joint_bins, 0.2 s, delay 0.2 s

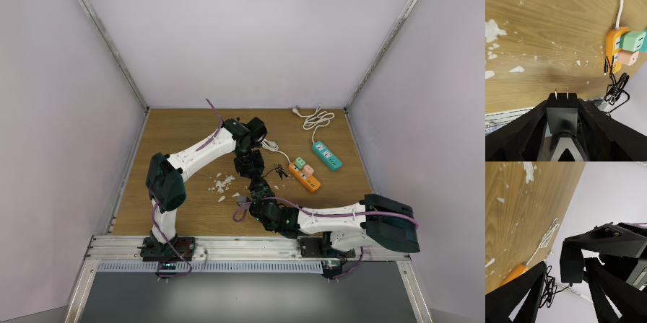R joints 76 79 29 19 61 -84, 218 -42 153, 95 19 -25, 15 41 90, 54. L joints -46 113 104 -72 20 -60, 245 -28 154, -15 -34 -93, 24 -92 30, 37. Camera -114 17 849, 51 0 -86, 1 -100 0

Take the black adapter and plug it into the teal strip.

126 130 129 129 126 127 164 128 130 129 127 128 128 62
